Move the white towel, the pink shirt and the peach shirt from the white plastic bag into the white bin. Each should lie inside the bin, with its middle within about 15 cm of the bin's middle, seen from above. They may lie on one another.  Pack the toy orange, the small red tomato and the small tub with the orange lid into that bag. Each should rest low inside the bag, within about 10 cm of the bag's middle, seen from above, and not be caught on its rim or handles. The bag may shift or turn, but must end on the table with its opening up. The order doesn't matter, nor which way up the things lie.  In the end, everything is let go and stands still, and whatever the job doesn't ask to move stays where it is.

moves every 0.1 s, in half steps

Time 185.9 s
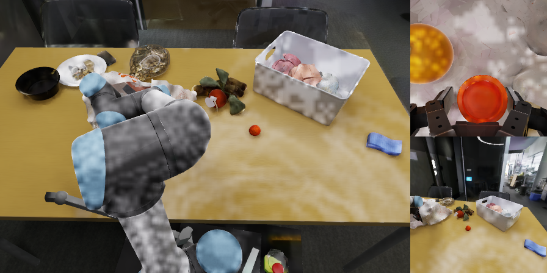C551 R437709424530593522568495426065

R476398486
R467338474
R461288454
R465254435
R474300443
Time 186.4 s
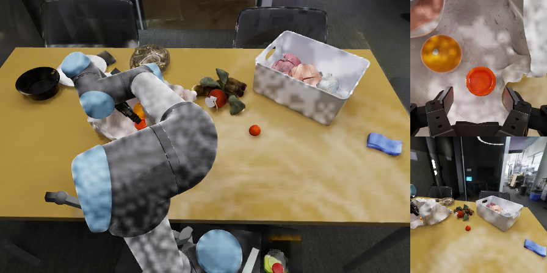C551 R432686420530593521568495426065

R484302433
R491322430
R498352438
R500394453
R501432469
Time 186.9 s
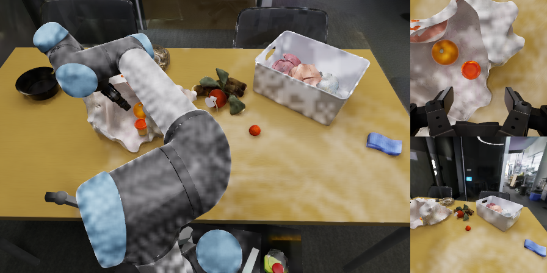C551 R431662411530593521568495426065

R502462482
R500478490
R501488494
R501492496
R500494498
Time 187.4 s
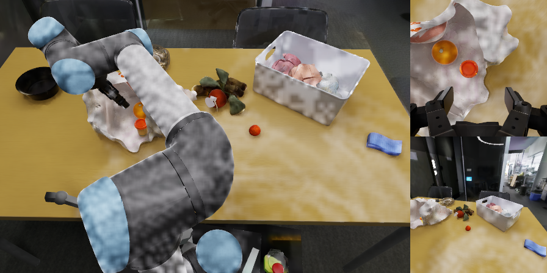C551 R431659409530593522568495426065

R500496498
hold
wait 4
R509502504
R536504514496498501500
R574506527493496503500
